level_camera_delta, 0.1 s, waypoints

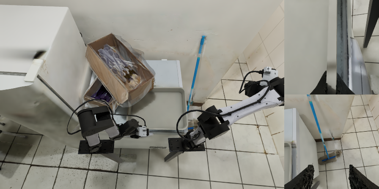R 506 622 373, 14 72 69, 98 1 -20, 48. L -12 993 281, 63 72 31, 0 39 -92, 8. Camera 1021, -2 88 48, 100 2 0

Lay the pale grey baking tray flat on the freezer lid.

R499500500500499500501 L486511496498500507492
